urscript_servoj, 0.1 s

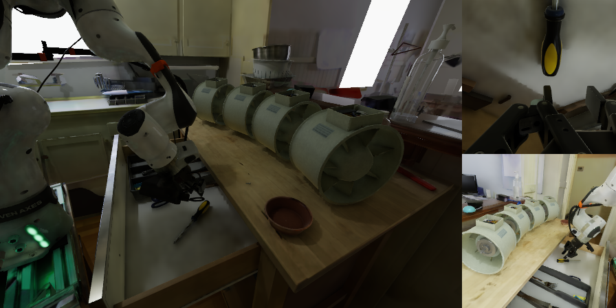R joints 55 28 -66 -154 120 144 -143, 410 -121 -105, 49 10 -87, -39 91 -12, 42. Camera 141 -597 321, 60 66 -45, 75 -66 3
servoj([0.9589, 0.4801, -1.1477, -2.6874, 2.0961, 2.5099, -2.5012])
rq_move(133)

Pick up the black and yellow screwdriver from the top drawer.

servoj([0.9915, 0.5124, -1.1872, -2.6963, 2.1436, 2.5240, -2.5731])
rq_move(135)
